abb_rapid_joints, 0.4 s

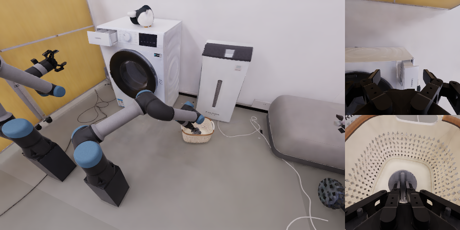R joints -215 -12 46 18 105 -162, 705 -656 94, 34 -55 -76, -85 -52 0, 8. L joints -178 -81 135 -242 -97 -91, 519 375 710, 99 -8 14, -14 1 99, 85. Camera -239 -771 1142, 69 25 -68, 34 -94 0
T_ROB_R: MoveAbsJ [-214.8,-11.8,45.6,18.5,105.0,-161.7], vmax, fine, tool0;
T_ROB_R: g_MoveTo 8.1;
T_ROB_L: MoveAbsJ [-178.0,-81.3,135.3,-242.1,-96.8,-90.8], vmax, fine, tool0;
T_ROB_L: g_MoveTo 85.0;

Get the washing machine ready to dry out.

T_ROB_R: MoveAbsJ [-214.8,-11.7,45.3,18.8,104.8,-161.7], vmax, fine, tool0;
T_ROB_R: g_MoveTo 36.2;
